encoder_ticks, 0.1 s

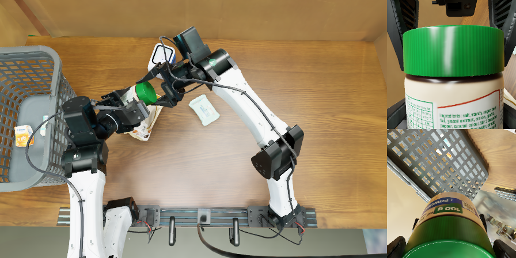R joints 37 124 128 -57 -54 86, 335 172 298, -18 86 -47, -60 -48 -64, 68. L joints 11 55 49 -25 34 66, 317 214 284, 80 -41 -43, -60 -48 -65, 67. Camera 11 48 914, 33 -1 -94, 1 -100 1
2468,3462,3499,1397,1439,3021,68,2175,2675,2605,1765,2433,2797,67

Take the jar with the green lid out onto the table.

2467,3464,3502,1394,1433,3018,62,2176,2675,2599,1771,2434,2792,79
